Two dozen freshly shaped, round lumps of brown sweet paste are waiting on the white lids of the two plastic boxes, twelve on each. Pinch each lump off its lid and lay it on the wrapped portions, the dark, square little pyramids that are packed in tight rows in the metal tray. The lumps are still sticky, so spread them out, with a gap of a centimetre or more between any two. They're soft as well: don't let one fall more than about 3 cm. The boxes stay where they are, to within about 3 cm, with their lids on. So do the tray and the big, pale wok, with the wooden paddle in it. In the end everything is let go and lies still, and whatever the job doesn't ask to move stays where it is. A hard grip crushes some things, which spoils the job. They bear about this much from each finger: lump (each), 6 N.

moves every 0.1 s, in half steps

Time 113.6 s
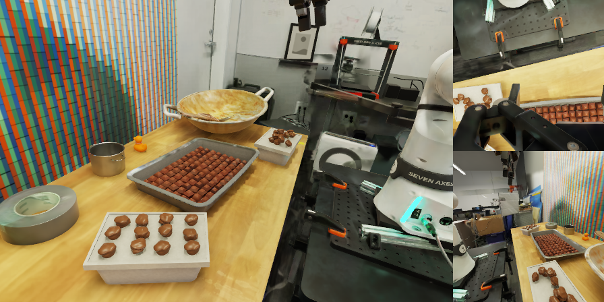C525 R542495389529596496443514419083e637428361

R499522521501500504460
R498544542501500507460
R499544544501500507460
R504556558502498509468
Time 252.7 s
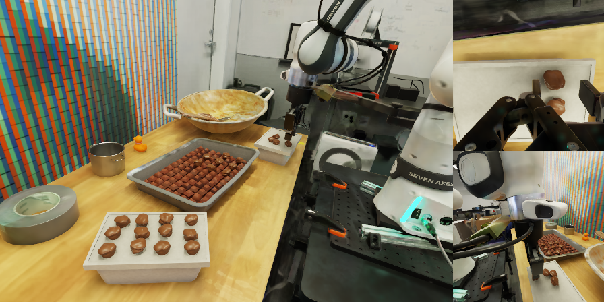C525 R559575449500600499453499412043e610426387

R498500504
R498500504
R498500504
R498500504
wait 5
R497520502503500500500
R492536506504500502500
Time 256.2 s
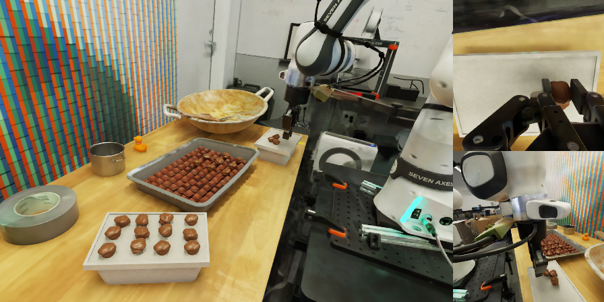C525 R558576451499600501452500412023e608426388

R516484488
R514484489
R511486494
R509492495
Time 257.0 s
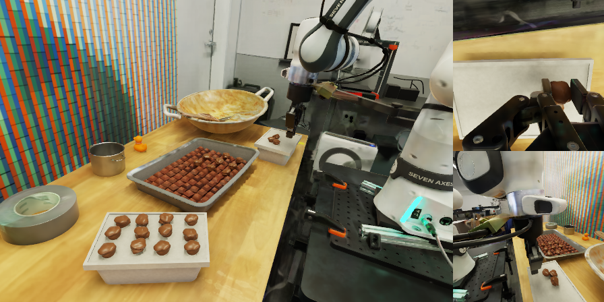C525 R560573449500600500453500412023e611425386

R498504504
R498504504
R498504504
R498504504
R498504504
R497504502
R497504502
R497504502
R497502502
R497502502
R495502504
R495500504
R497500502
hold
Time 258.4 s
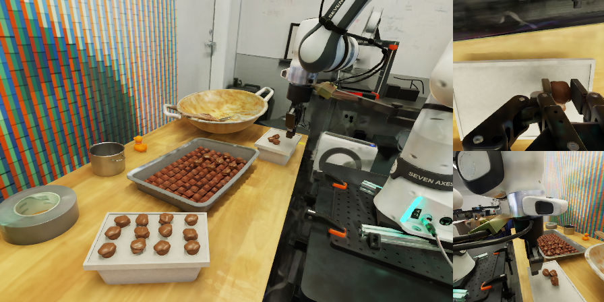C525 R560574449501600500452500412023e611425386

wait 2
R469502496501504502500
R439502494501508502500
R439504494501510502500
R424506490498512501500
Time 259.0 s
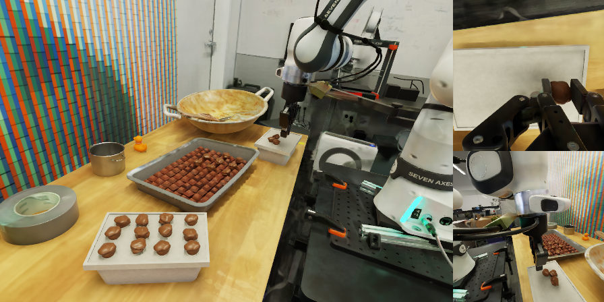C525 R554573449500600501451501413023e608426387

R415508488498514501500
R403508486497514500500
R397510484497516500500
R394510484497516500500
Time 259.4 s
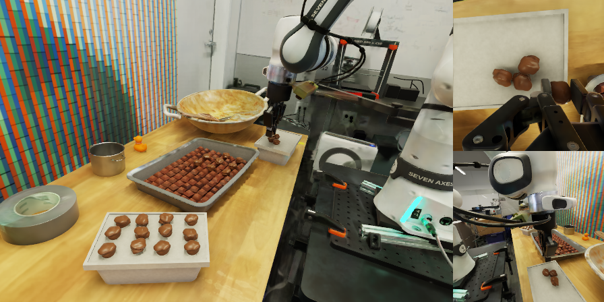C525 R540574448499600502447501415023e602427390

R395510483494516499500
R398510483496516498500
R401510483495516496500
R402510482494516495500
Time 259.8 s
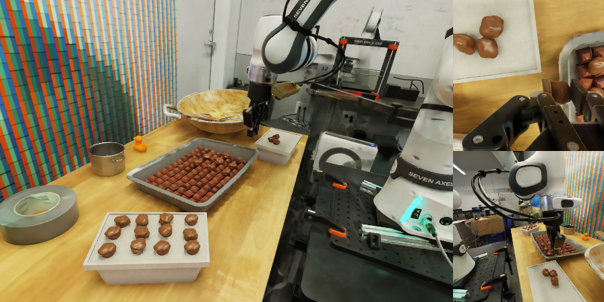C525 R527575446498600502443501418023e596430393

R402510482494516495500
R401508483494516495500
R402510485495516494500
R404520484495516494500
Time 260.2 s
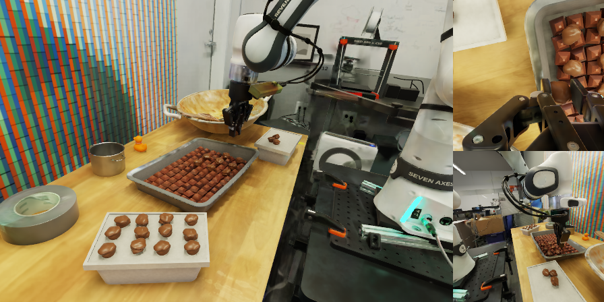C525 R510575444497600501437499422023e587434396

R407530484495516494500
R413538486497514492500
R441532490497512492500
R461542495498508494500
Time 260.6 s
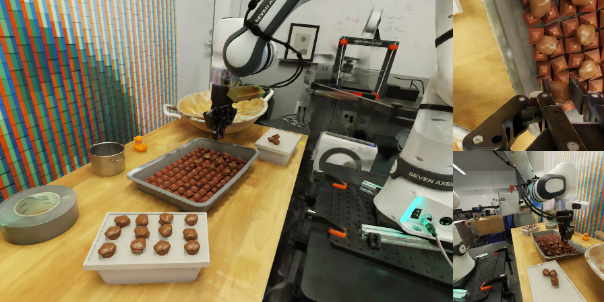C525 R498579443497600501433499426023e579439399

R479546499499506496500
R486546501
R487544503
R488532501
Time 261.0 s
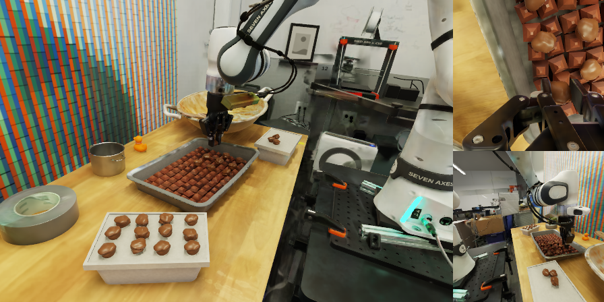C525 R496585443499600500432499426023e575443402

R490528500
R493524498
R496522498
R498522497
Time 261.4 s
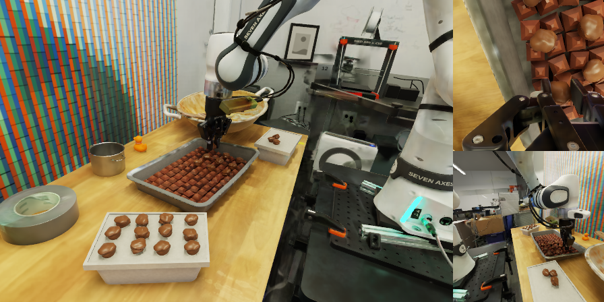C525 R495589443499600500432499426023e573445403

R504516495
R509512493500502497500
R511506491
R509504493
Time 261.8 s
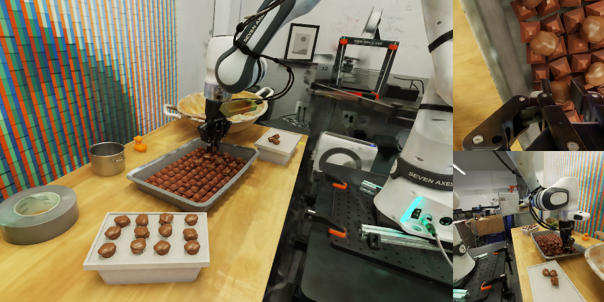C525 R495590443499600499432499426023e572445403

R509502493
R509502493
R509502493
R509502493
R508502494
R508500497
R507498499
R506498501
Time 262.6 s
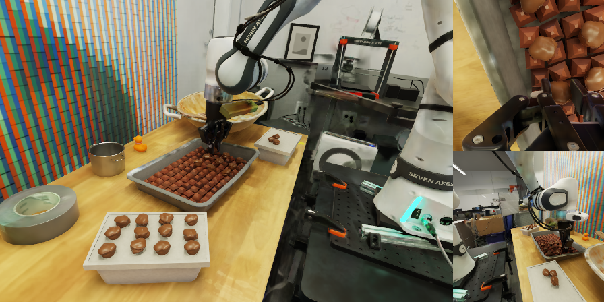C525 R496591442500600500432500427023e571445403

R504496502
R501496502
R500496500
R499496498
R499496498
R499496498
R500496500
R500496500
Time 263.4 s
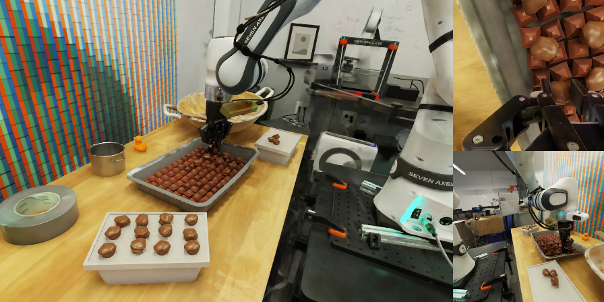C525 R496591442500600500432500427023e571445403

hold
hold
hold
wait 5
R500500500500500500512
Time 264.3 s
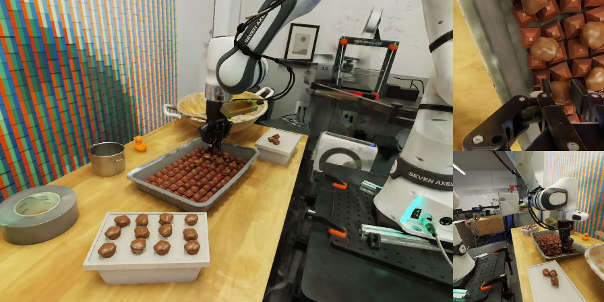C525 R496590442500600500432500427024e572445402

R500500500500500500512
R500500500500500500510
hold
hold
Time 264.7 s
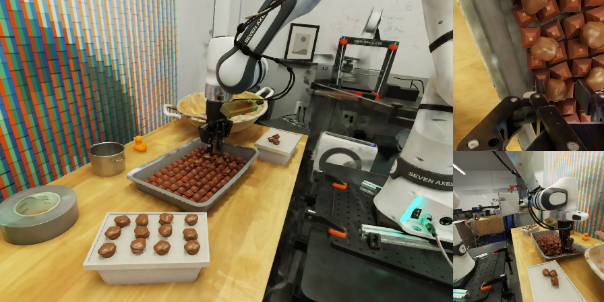C525 R496590442500600500432500427036e572445402

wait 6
R500466500500506500500
R500432500500510500500
R534406504499514498500
R572390508498516497500
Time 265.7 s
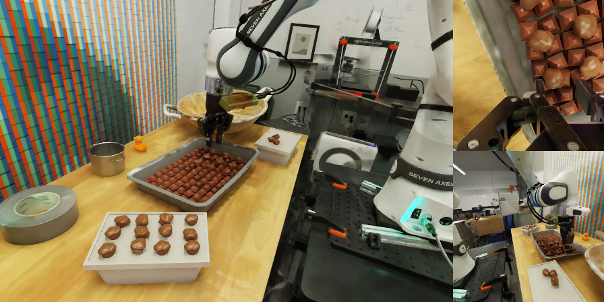C525 R496583443499600501429500430036e576442400

R601414510498516497505
R617442510498514497505
R621470505495514496500
R591488500495510496500
